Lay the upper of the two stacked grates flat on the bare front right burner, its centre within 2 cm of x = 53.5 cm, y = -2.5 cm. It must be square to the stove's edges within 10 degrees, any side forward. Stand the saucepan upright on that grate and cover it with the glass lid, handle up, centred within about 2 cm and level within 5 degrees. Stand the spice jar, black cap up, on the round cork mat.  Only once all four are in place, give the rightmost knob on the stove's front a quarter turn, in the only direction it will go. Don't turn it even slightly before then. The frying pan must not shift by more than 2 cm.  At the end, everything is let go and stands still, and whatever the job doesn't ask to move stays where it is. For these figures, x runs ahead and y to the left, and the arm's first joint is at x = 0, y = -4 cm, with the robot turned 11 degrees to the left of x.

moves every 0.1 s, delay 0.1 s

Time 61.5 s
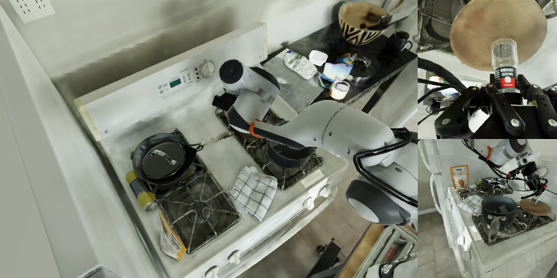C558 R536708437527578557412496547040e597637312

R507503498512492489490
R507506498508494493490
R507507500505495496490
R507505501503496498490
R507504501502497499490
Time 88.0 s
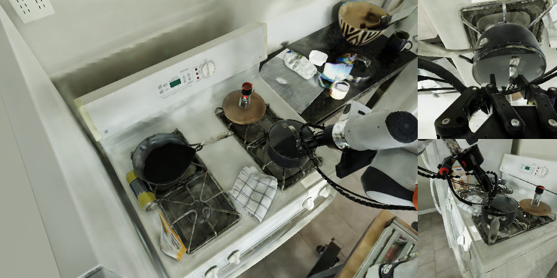C558 R585695370482589542409502458039e674607261

R526515470484491493500
R523514473486492493500
R524518474487493494500
R524523475487493494500
R526528474487493494500
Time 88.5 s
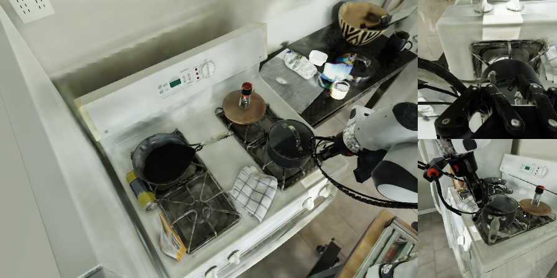C558 R595702361488596525413502450039e681610260

R518520481490495496500
R516523484492496497500
R515527486493497498500
R518534485493498498500
R514527489495499498500
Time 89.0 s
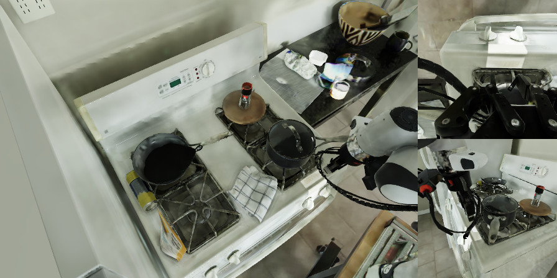C558 R603713354492599513416500446039e683611260

R513530493497499498500
R513533497
R516540499499500499500
R515533503
R515533504500500498500
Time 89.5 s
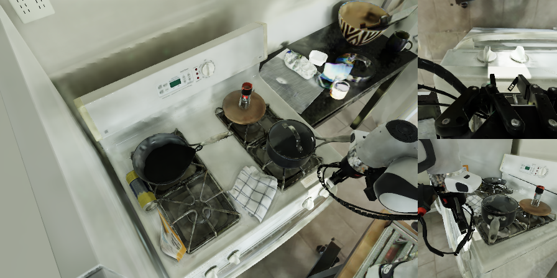C558 R607726348493600507416498445039e682610261

R514530506
R514529506501500497500
R514526506
R512521508
R510518509
